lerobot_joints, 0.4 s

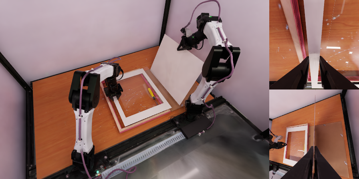R joints -31 85 89 -71 -30 -15, 317 -401 270, 54 25 -80, -7 -94 -34, 1. L joints -39 123 94 -64 3 -37, 301 46 48, -6 -1 -100, -4 -100 1, 24. Camera -250 178 782, 59 -29 -76, -44 -90 0
{"right_j1.pos": -31.0, "right_j2.pos": 84.8, "right_j3.pos": 89.1, "right_j4.pos": -71.5, "right_j5.pos": -29.6, "right_j6.pos": -15.5, "right_grip.pos": 1, "left_j1.pos": -39.2, "left_j2.pos": 122.6, "left_j3.pos": 93.9, "left_j4.pos": -63.7, "left_j5.pos": 2.6, "left_j6.pos": -37.0, "left_grip.pos": 28}

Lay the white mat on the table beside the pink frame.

{"right_j1.pos": -31.2, "right_j2.pos": 83.5, "right_j3.pos": 89.1, "right_j4.pos": -70.3, "right_j5.pos": -29.9, "right_j6.pos": -16.6, "right_grip.pos": 0, "left_j1.pos": -37.7, "left_j2.pos": 118.6, "left_j3.pos": 95.1, "left_j4.pos": -65.6, "left_j5.pos": 2.2, "left_j6.pos": -35.8, "left_grip.pos": 25}
